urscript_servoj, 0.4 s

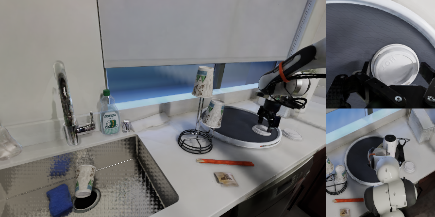R joints -8 33 -16 -103 13 136 -97, 606 -253 38, 0 0 -100, -92 40 0, 85. Camera 131 559 469, 83 -36 -42, -37 -93 5
servoj([-0.1379, 0.5818, -0.2820, -1.7941, 0.2219, 2.3676, -1.6985])
rq_move(0)

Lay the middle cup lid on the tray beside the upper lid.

servoj([-0.3055, 0.5520, -0.3097, -1.7722, 0.2219, 2.3131, -1.8987])
